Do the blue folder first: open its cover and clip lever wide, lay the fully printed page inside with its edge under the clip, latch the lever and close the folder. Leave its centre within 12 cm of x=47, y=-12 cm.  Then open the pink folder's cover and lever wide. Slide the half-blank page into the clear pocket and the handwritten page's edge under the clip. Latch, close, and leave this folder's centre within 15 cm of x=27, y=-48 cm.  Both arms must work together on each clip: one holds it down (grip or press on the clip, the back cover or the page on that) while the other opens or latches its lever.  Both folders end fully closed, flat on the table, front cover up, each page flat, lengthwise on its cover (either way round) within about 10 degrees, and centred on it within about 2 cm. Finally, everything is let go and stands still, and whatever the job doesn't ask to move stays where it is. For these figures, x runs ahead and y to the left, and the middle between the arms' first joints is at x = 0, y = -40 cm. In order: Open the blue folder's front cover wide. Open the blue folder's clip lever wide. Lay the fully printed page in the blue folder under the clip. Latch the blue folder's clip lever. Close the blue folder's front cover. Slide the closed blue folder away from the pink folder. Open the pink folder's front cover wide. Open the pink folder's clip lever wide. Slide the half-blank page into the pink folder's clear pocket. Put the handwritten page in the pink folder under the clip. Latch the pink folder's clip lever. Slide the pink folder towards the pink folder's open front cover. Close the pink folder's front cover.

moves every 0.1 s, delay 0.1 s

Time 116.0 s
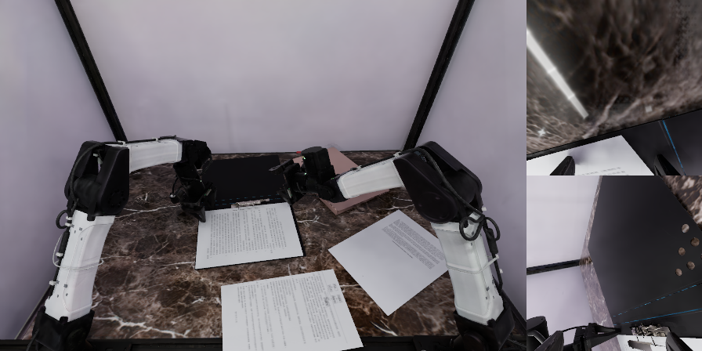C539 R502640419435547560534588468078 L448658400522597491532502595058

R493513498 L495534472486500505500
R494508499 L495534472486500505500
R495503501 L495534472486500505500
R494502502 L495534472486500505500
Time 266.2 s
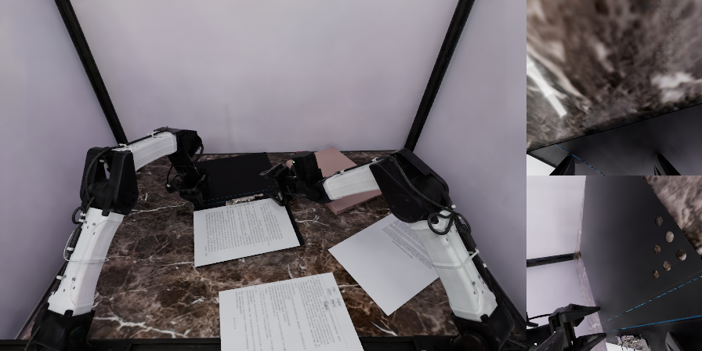C539 R494648425430546555535589471077 L442658417526597497518498598058

R502502499 L495529476487499505500
L495529476487499505500
L495529476487499505500
R500498501 L495529476487499505500
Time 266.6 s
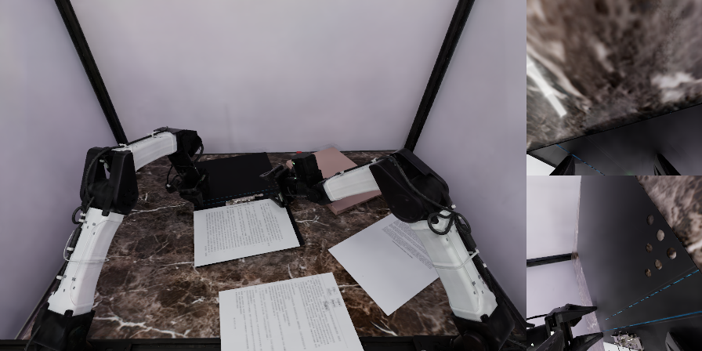C539 R495649424430547554536588470077 L442658417526597497518498598058

R500498501 L495529476487499505500
R501498501 L495529476487499504500
R500498501 L495529476487499504500
R500498501 L495529476487499505500
R500498501 L495529476487499505500
R500498501 L495529476487499505500
L495529476487499505500
L495529476487499505500
R497498500 L495529476487499505500
R494498499 L495529476487499505500
R491498498 L495529476487499505500
R488498498 L495529476487499505500
R486498497 L495529476487499505500
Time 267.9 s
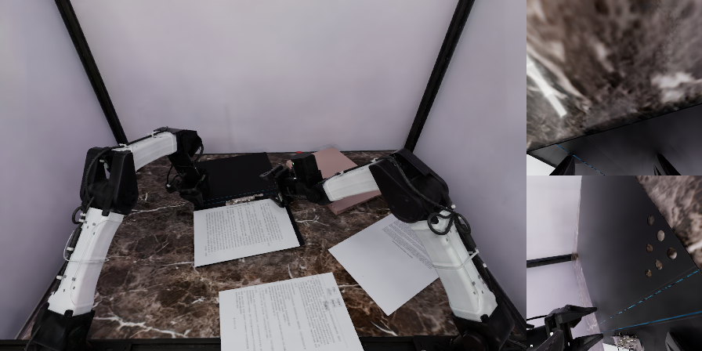C539 R494649424431547555536588470077 L442658417526597497518498598058

R484498498 L495529476487499505500
R485500499 L495529476487499505500
R486502499 L495529476487499505500
R487505498 L495529476487499504500
